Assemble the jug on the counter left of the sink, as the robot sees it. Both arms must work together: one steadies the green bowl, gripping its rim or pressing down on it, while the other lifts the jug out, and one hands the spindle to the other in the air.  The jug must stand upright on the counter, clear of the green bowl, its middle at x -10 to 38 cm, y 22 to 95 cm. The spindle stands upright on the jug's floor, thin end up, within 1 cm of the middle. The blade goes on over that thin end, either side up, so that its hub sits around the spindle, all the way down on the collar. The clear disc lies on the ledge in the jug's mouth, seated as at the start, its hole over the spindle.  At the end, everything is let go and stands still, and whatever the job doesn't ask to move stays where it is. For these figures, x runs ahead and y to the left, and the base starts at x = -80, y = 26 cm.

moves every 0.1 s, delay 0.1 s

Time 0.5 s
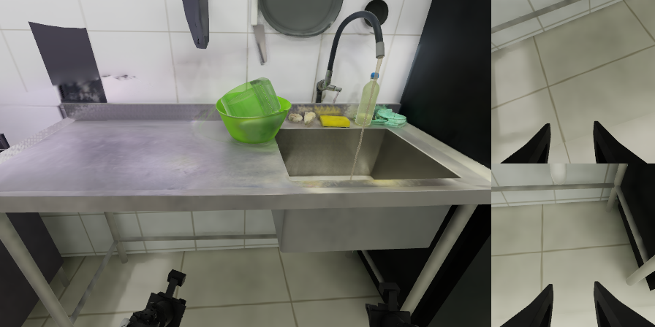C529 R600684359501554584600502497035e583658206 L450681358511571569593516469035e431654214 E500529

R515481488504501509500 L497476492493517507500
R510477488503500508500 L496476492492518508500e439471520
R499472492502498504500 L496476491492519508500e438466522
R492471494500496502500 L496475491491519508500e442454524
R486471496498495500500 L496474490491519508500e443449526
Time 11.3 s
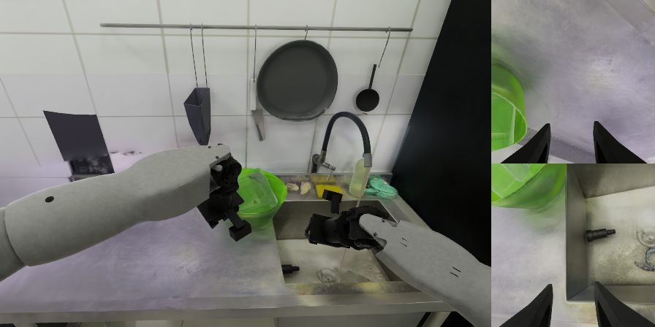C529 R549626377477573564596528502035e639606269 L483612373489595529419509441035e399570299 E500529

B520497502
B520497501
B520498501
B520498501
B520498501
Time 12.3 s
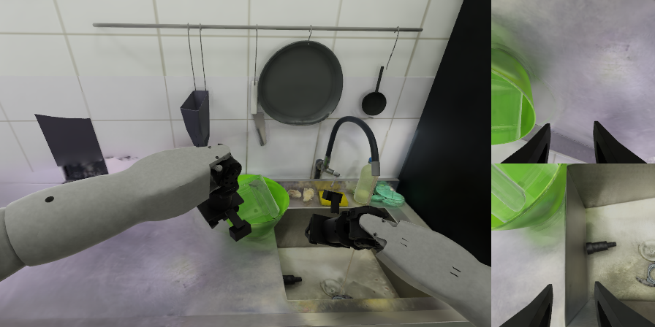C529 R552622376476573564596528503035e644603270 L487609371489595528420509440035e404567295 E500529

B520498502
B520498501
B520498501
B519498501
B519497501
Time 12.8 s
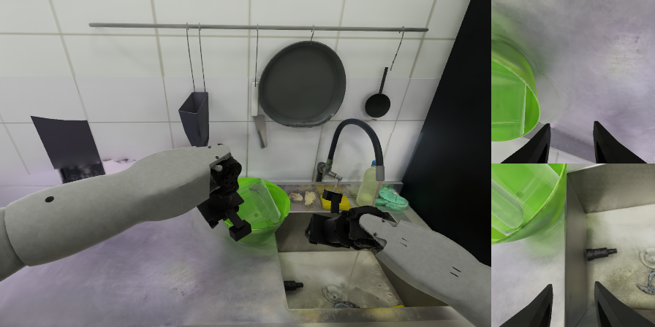C529 R549627375477573564596528502035e640607268 L484613372489595528420509441035e399571297 E500529

B519497501
B520497501
B520497501
B520498501
B520498502
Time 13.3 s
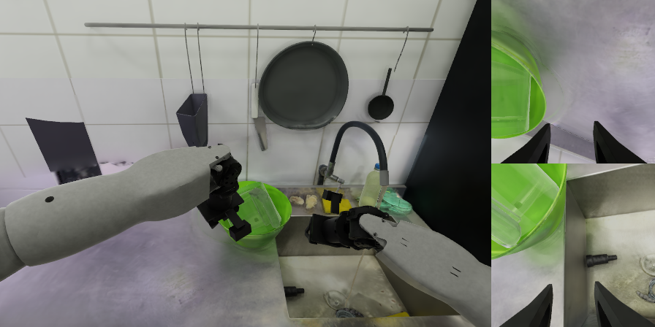C529 R546627378476573563596528504035e640607273 L481613372489595528421509439035e398571296 E500529

B520498502
B520498501
B520497501
B520497501
B520497501
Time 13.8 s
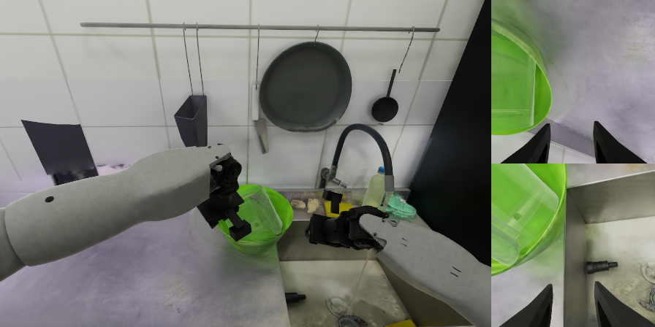C529 R548623378476573564596528503035e640604272 L482610373489595528421509440035e399568297 E500529

B520497501
B520498501
B520498501
B520498501
B520498501
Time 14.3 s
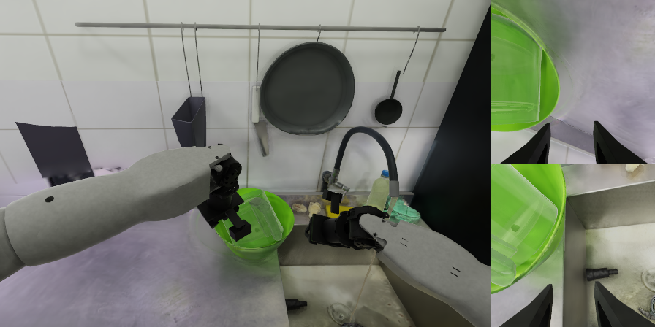C529 R548626377477573564596528503035e640606271 L483612373489595528420509441035e399570297 E500529

B520497502
B519497502
B519497501
B519497501
B520498501
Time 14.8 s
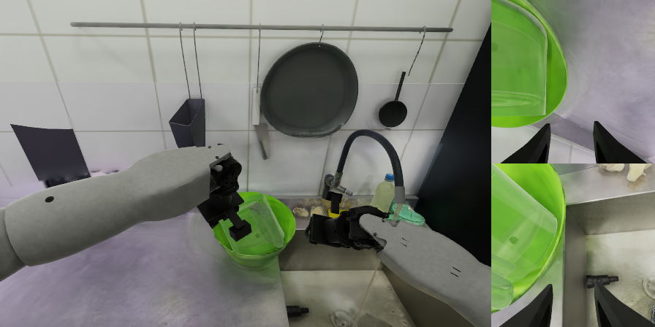C529 R548630381476573564596528503035e640610275 L483616377489595528420509440035e399574301 E500529

B520498501
B520498501
B520498501
B520497501
B520497501
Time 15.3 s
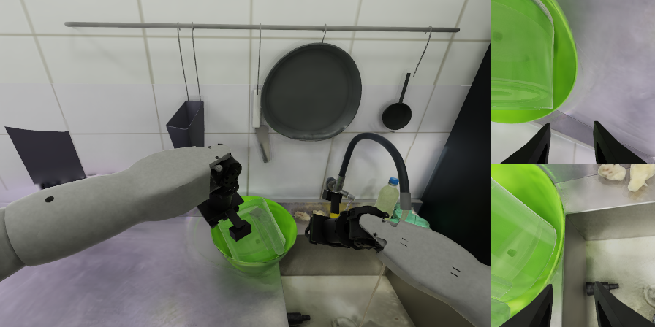C529 R548626377477573564596528502035e639606270 L482612373489595528420509441035e398570298 E500529

B520497502
B520497502
B520498501
B520498501
B520498501
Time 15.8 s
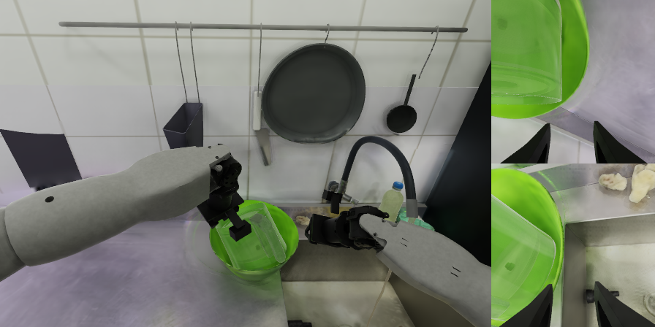C529 R550627380475573563596528505035e644608276 L485614375489595528421509439035e403571298 E500529

B520498501
B520497501
B515498501
B510498501
B505499500
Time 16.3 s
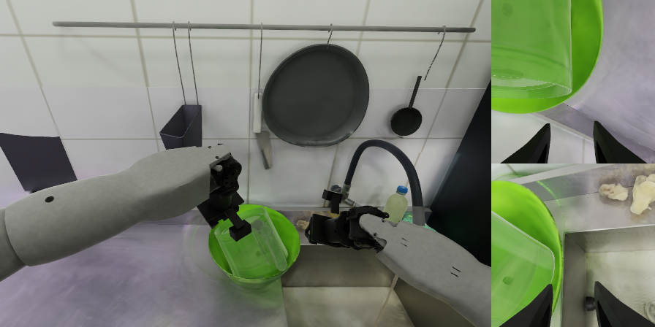C529 R549621374477573564596528502035e640601267 L483607370489595528420509441035e399565295 E500529

hold
hold
hold
E440615
E440615
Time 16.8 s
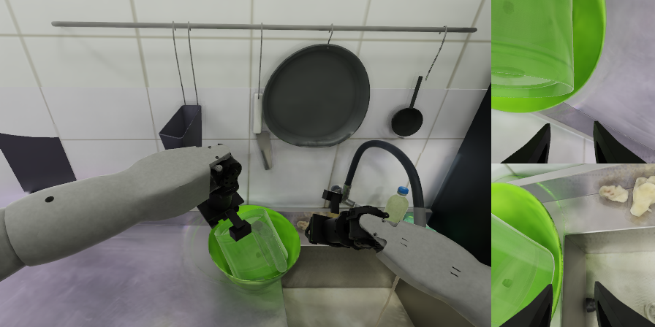C529 R543625376477573564596528503035e635606269 L478612371489595528420509441035e394570296 E499531

E470571
E501516
hold
hold
R491508499500503500500 L497513503500502499500
R482518500499505499500 L494527507501504499500
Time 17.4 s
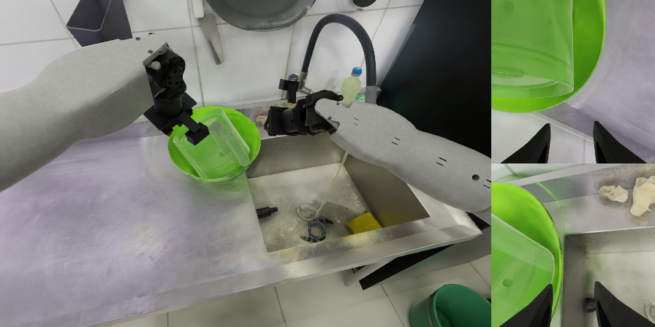C552 R520624377466573559594528520035e629605290 L456610360485595527433510427035e389569268 E488552

R478521498499504500500 L491533506501503499500
R479518502 L490535504
R489511511e492491511 L492529504e499503498
R494512512500502500500e496486513 L495522505e500499500
R499502510 L497509503
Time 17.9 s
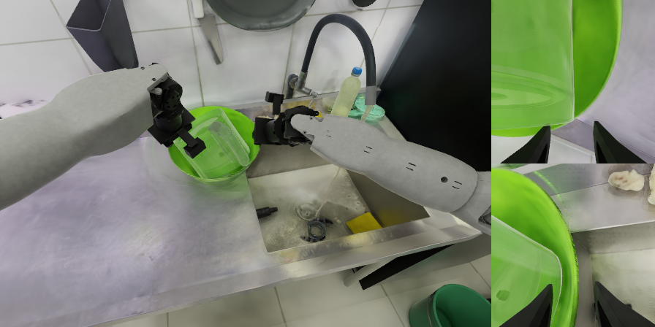C552 R511635377468574559595528517035e623606293 L453626362486595528431511429035e388572266 E488552

R498496510 L499504505
R496502507 L499507505
R496506506e498490507 L500510504
R496506504e499488508 L500510502
R497500506 L501510501
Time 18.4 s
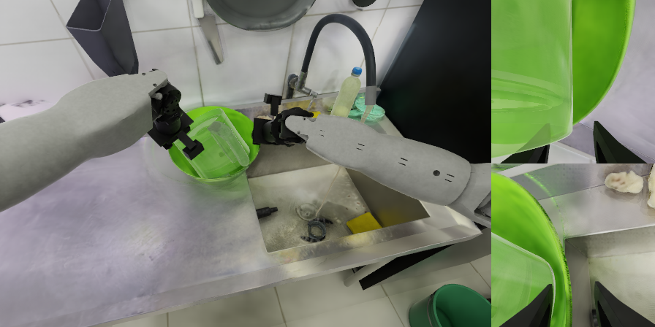C552 R510639380469574559595527516035e623603296 L451629365486595529431512428035e389573266 E488552

R498497510 L501509501
R498502507 L501508501
R497504504e498491506 L501508501
R496503502e499489507 L501506501
R498498503 L501504500
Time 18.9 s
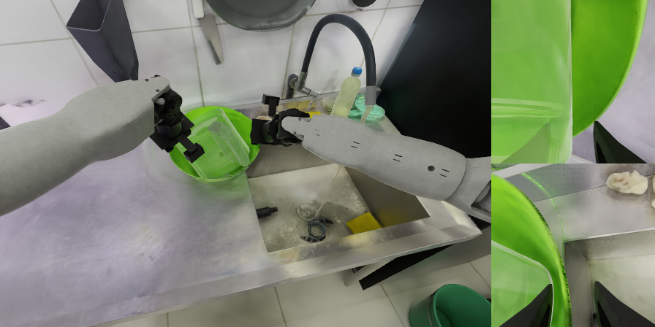C552 R509641382469574559595527515035e622601298 L451632365486595528431512428035e389574267 E488552

R499493505 L501502499
R499496502 L501501499
L502501499
hold
hold
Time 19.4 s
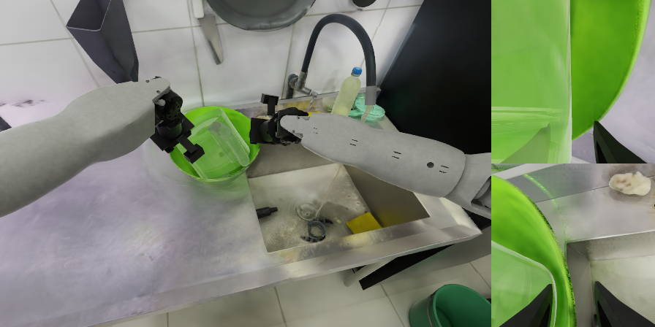C552 R509640383469574560595528515035e622599299 L451633365486595528431511428035e389575267 E488552

hold
hold
hold
R500499500500500500464 L500499500500501500465
R500499500500500500464 L500499500500501500465
R501499500500500500479 L499499500500500500479
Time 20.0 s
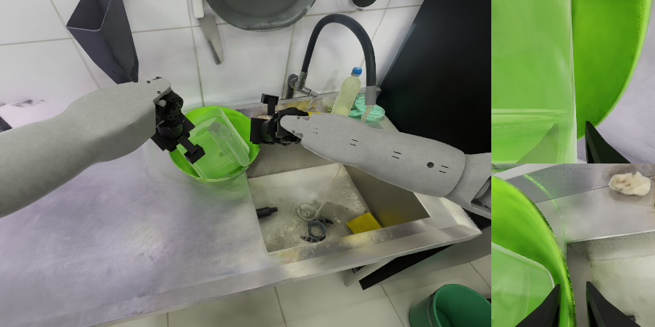C552 R508640383468574560595528516015e622599299 L451633365487595528431511429016e390575267 E488552

R503500501500501499493 L499499500500500500492
R503500500500500499493 L499499500500500500492
R502500500500500499493 L499499500500500500492
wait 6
L500487500
L500475500
L501464501503501504492
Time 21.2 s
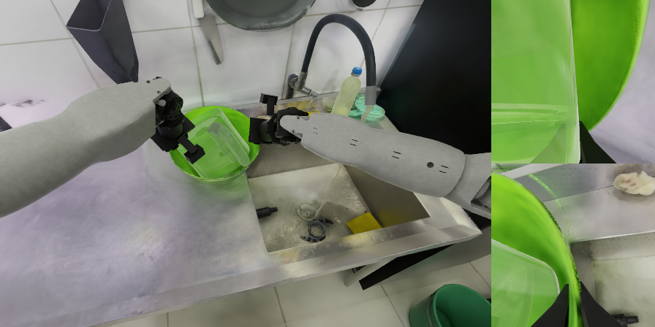C552 R508639383468573560594529516008e621599299 L451632365486595528431511429009e389573267 E488552

R501499501 L500453502506501508492
L500450504510501512493
L500450506512502514493
L501449508512502514493
L501449507512502514493
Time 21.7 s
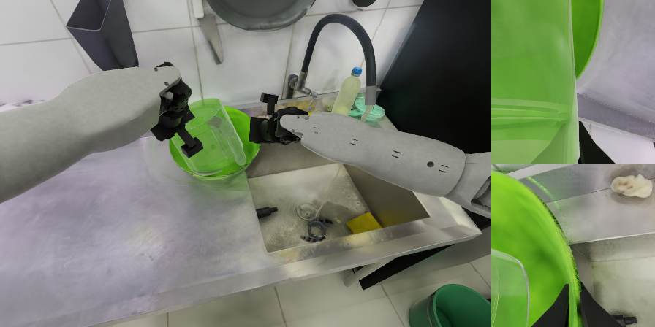C552 R508639384468573560595528516007e621599299 L449617364469587537428503431008e389567268 E488552

L502447508513502514493
L504448507513502514493
L503448507513502514493
L503448507513502515493
L503463505509502508493
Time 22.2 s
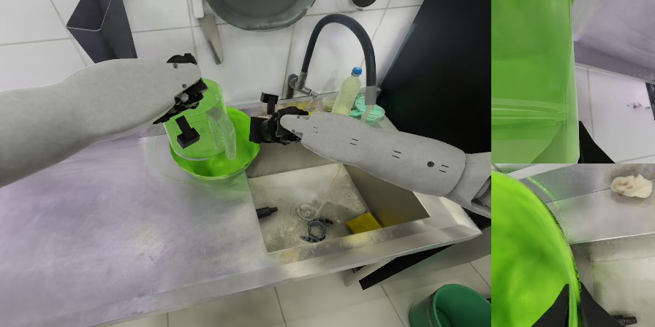C552 R509639384468573560595528516007e622599299 L448599366449568552426495433008e390558271 E488552

L504477505505501502493
L503487504
L501489503
L501488503
L501488503
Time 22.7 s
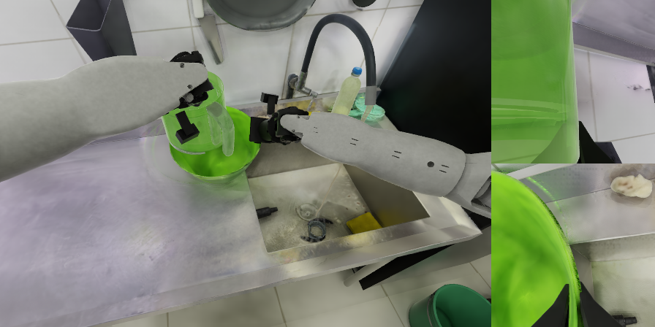C552 R509639384468573560595528516007e622599299 L448594366446563555425494434008e390555272 E488552

L501489503
L501492502
L501496501
L500498501
L500498500
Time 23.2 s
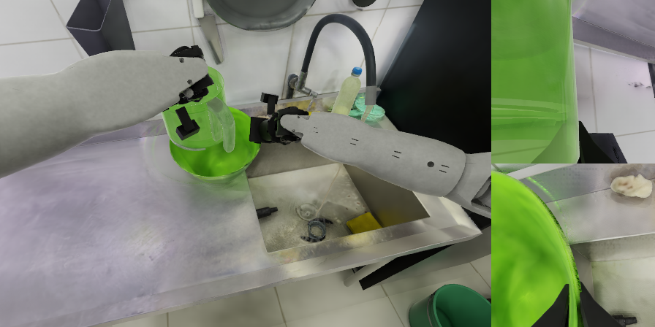C552 R509639384468573560595528516007e622599299 L449592367446563556425495434008e391555272 E488552

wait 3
R500499500500500500540
R500499500500500500540
R499499500500500500540
R499497501500500500528
R499497501500500500515
R500497501500500500506
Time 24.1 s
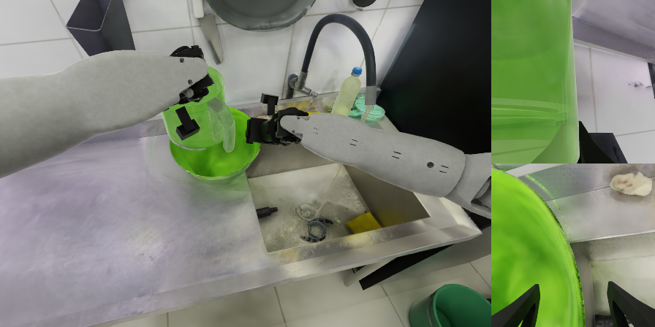C552 R509640383468574560595528515060e622599299 L449592367446563556425496434008e391555272 E488552

R500497500
R500498500
hold
R505488491 L500499486
R511477482501499500500 L500499472
R515470478 L500500463
R511479487501499500500 L495500476
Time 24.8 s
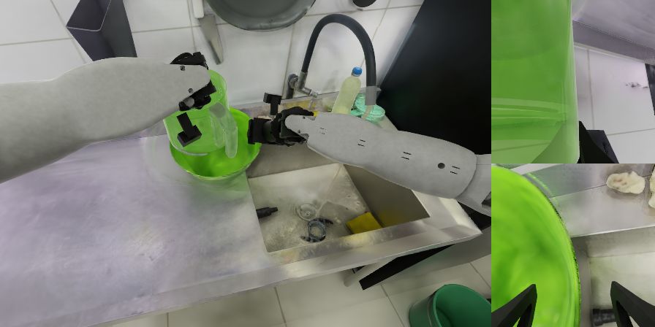C552 R511635379469574560595527516062e625597298 L451592360447562557425496434008e389555270 E488552

R514485489504495499500e523479495 L494500476
R518486487507491499500e531475490 L496499470499500499493
R525480485509490498500 L498500462
R528477489509492498500 L494500462
R525483486508491498500 L490499463
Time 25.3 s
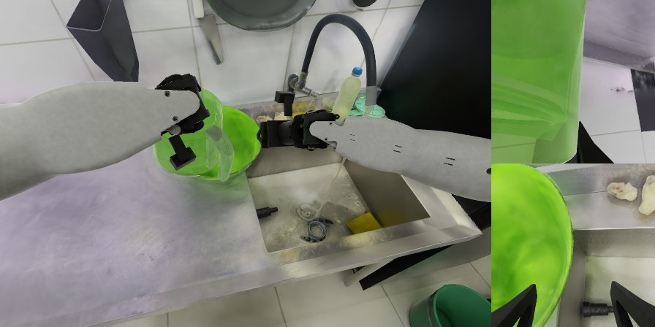C552 R518627372462568562592524530062e638589293 L449592345447564556425496434007e383554263 E488552

R523486484508490498500 L487499464
R523492484507490497500 L482497466499499500494
R523496486507490497500 L478496469
R521498486507490497500 L475498470
R518508486506490496500 L471501471
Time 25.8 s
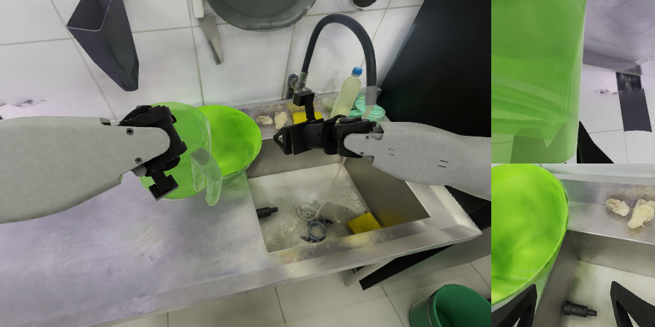C552 R528622365452561564585515550062e651582283 L443591329447564556425496434007e374550251 E488552

R515518485505490496500 L470502473498500500494
R513524485504490496500 L469500475e481515453
R509530488503491495500 L469506476e484519453
R506533492502492495500 L470515475e486520452
R502535492501492496500 L470526471496499499494
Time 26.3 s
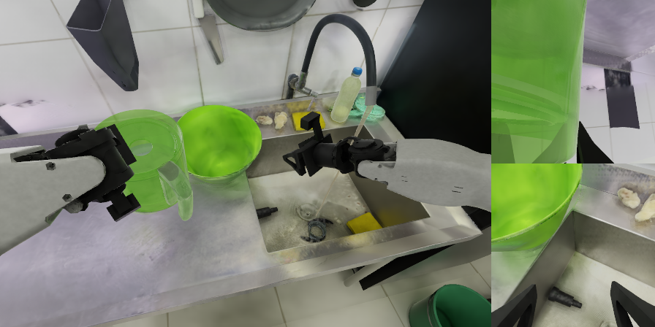C552 R533632357446560559575503566062e657580276 L430590318447563557424497435007e366553232 E488552

R502523497501495497500 L481519481496499499494
R500523496501494497500 L489519490
R499528496501491497500 L494527494
R499534496501490496500e495513499 L493538491e499520484
R501525498500495497500e496511498 L493529489497499500494e500518486
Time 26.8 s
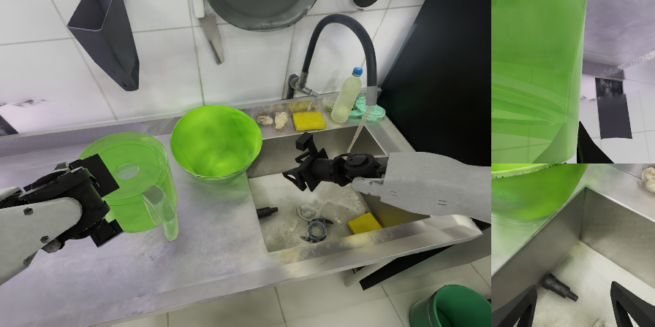C552 R534647355442562553565496576062e657582275 L422600312448564556425496434007e363559219 E488552

R500525496499493497500 L495532494e501519490
R499527498499489496500 L497541495
R498527501500488496500 L500549494497500499494
R500525507500488496500 L501546494497500499494
R499523507499486496500 L503540499e504522499
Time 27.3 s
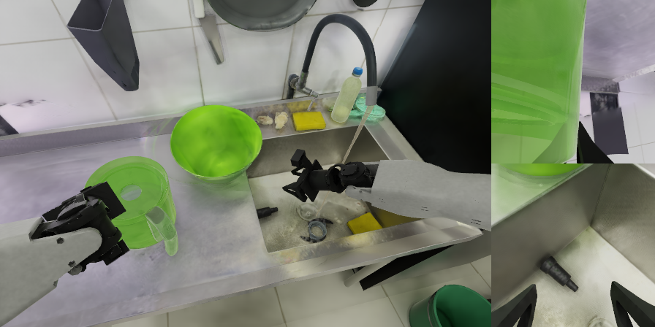C552 R535664353438568539548493587062e653587277 L420619310446565554426495433007e363567216 E488552

R498516508499489497500 L503532500e504521498
R498517510499487497500 L502531497e504519497
R498522509499483497500 L503531494497501499494
R498526511499482496500e480511516 L503527493497501499494
R498526512499482495500e477512517 L504520497
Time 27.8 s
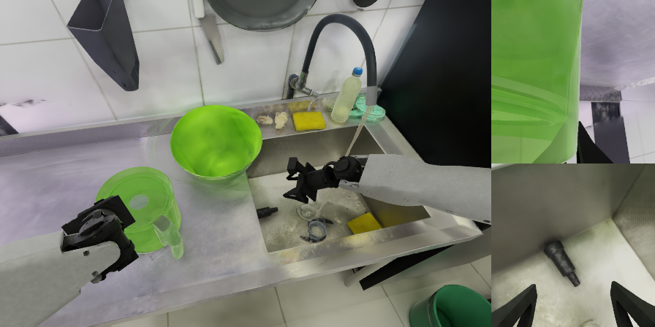C552 R535675356435573521525494597062e648589283 L420628311447564555426496433007e364573215 E488552

R497526511498482496500 L503516496
R496528508497481495500 L503512495497500500494
R496515507499489497500 L503509494497500500494e502507497
R494509509500491499500 L502509494497501500494e502507496
R496511505499488499500e482510508 L502511493497501499494
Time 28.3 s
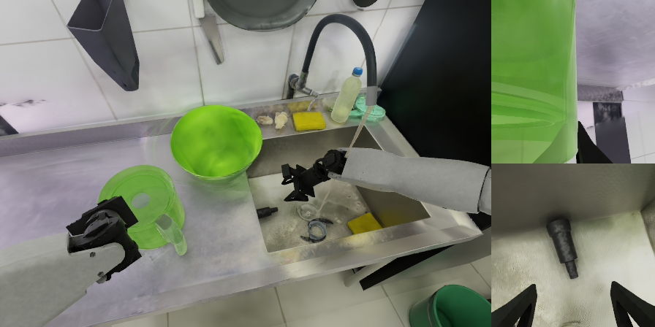C552 R534687359437578499495497600062e636595291 L420630312446563556425496433007e365575216 E488552

R501516509500489497500e480512508 L502510493496500499494
R497511503499494499500 L502507495497500499494
R497510498498495498500 L501506495
R498509499499494498500 L501505495
R497508502500494499500 L501505495
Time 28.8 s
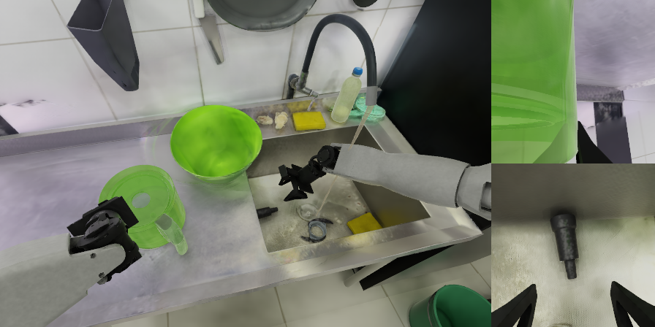C552 R535693361441580491483498599062e630598294 L420630312446563557425496434007e365576216 E488552

R498505504500494499500 L501505496
R499504504500495499500 L501505496
R498504504500495499500e490508501 L501505496
R498505502499495499500e489509501 L501505496
R498505499499497500500 L501505496
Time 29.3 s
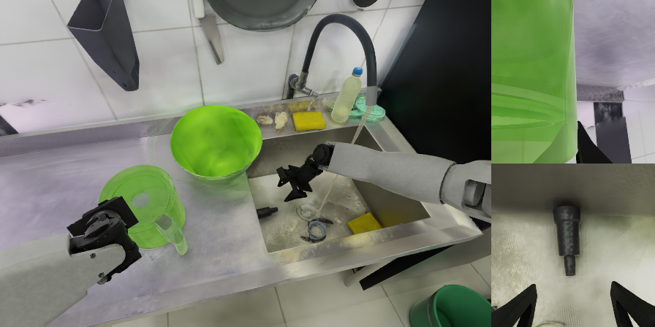C552 R536696364444582486474499597062e625600297 L420630312446563556425496434007e365576215 E488552

R499505495 L501504496
R499502497 L501504496
L501505496
L501505496
L501504496
L501505496
L501505496
L501505496
L501505496
L501504496
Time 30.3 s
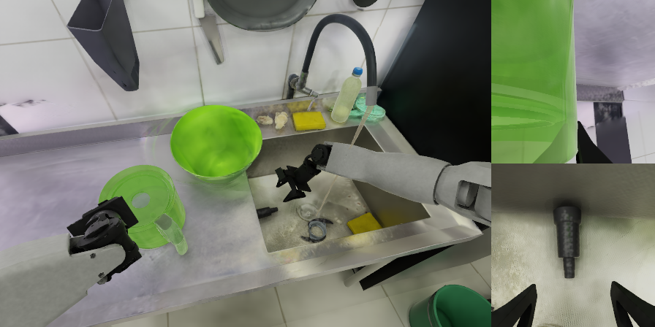C552 R535698363445582484472500596062e623602297 L420630312446563556425496434007e365576215 E488552

L501504496
L501505496
L501505496
R497507495500498500500 L501504496498500500514
R494515491500497500500 L501504496498500499510
R488524489 L499502499498500499508
R482527490 L496495505
R487516494 L496487505
R493504497 L496479505
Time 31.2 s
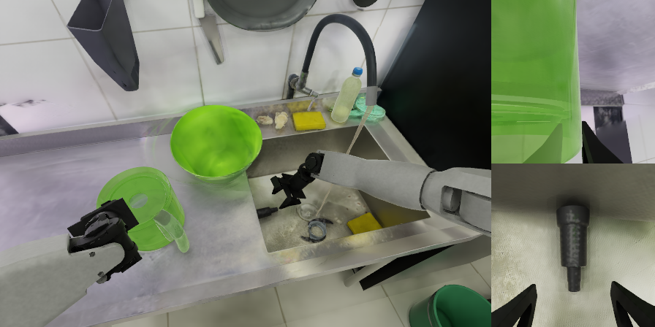C552 R531707360445582482469500595062e619605297 L420631311448566554425495434016e365575215 E488552

L497465506
R502497504e502502497 L496454506503500502500
R502497504e502502497 L496455507504500502500
R502499500 L498459507502496498500
R502501497 L501459507500492494500
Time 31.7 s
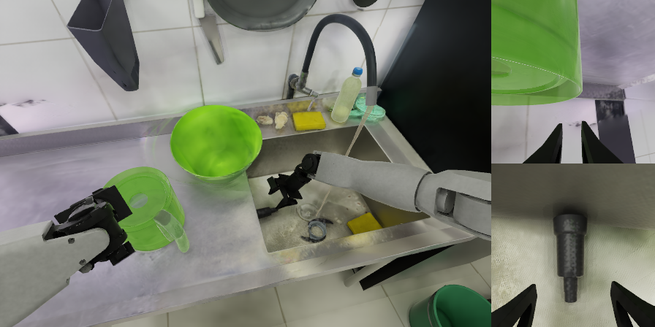C552 R529707360445582483469499595062e617607297 L421620311449568553425495434016e364572216 E488552

L505467512500489491500
R499498501 L507480514500488489500
R499498501 L509491513498487489500
L507491512498487489500
L508489514499487489500
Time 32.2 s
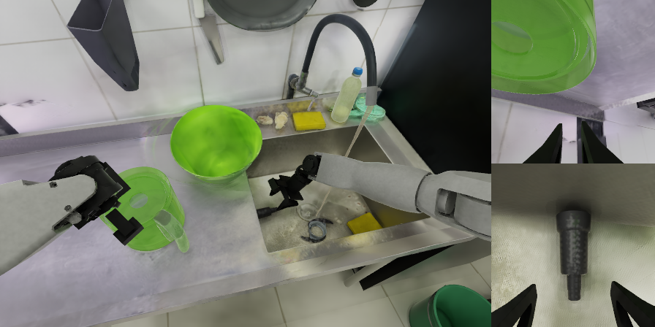C552 R530707360445582482469500595062e617607296 L424614313455582535442502419016e366570224 E488552

L506488513498487489500e503487520
L507490512498487488500e503484518
L507486514498486488500
L505482518500486489500
L507487515499487489500
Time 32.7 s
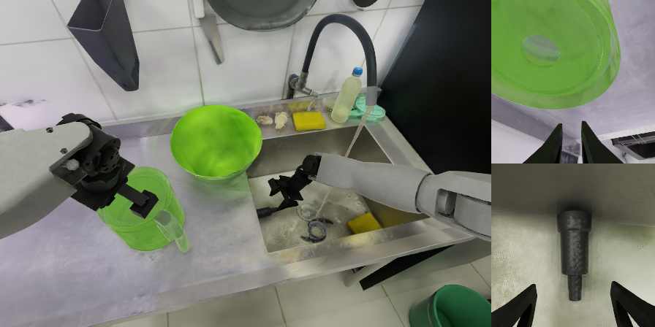C552 R530707360445582482469500595062e617607296 L428614316467592520461506408016e367568231 E488552

L507492510497487488500e502486512
L506493511497487489500e501483511
L506488514498486488500
L506482519500486488500
L506488514498487489500
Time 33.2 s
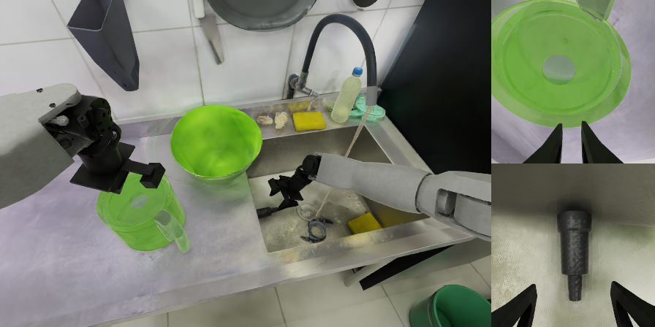C552 R530707360445582482469500595062e617607296 L434612320487599506487504401016e369565236 E488552

L507494510496487489500e501490507
L504503508498491493500e500489504
L499502509501495498500
L498498510504498500500
L499501506
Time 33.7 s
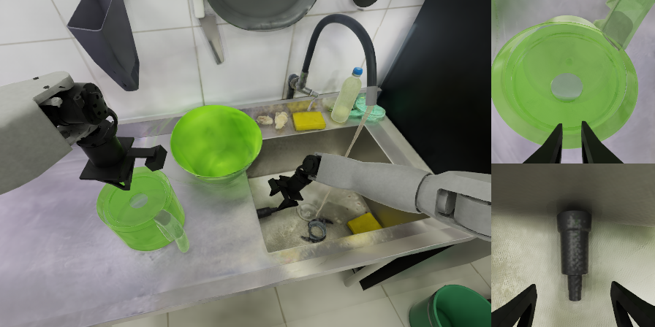C552 R530707360445582482469500595062e617607296 L436617322499600499500499400016e369564238 E488552

L499502504501499500500e499492501
L499502504e499489502
L498497507502499500500
L498491511504499500500
L498496507
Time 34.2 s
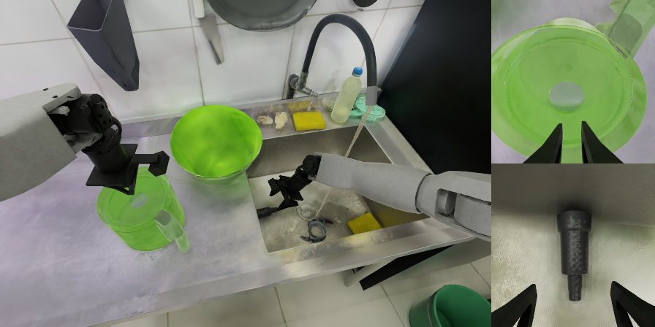C552 R530707360445582482469500595062e617607296 L437621321500600498501498400016e369563238 E488552

L499497505
L499496504
L499494504e500492502
L499493505e500491502
L498489506
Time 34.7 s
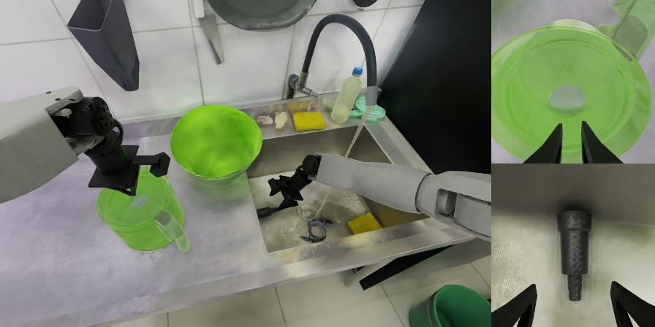C552 R530707360445582482469500595062e617607296 L437624321501600497501497400016e369563238 E488552

L498486509503499501500
L498493504
hold
hold
L500498501
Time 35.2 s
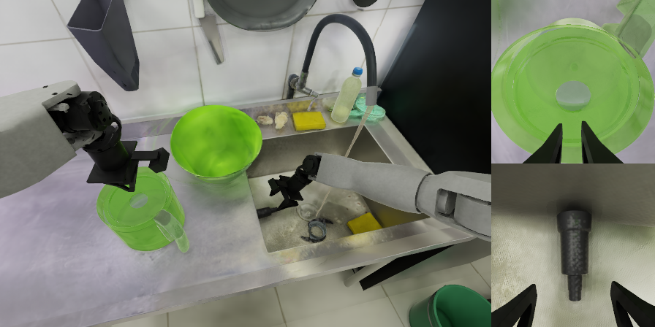C552 R530707360445582482469500595062e617607296 L436621323500600500502500400016e369562238 E488552

L500498501
hold
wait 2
R493508498 L500508499
R486518496501501501500 L499517499
R483522495 L499522498
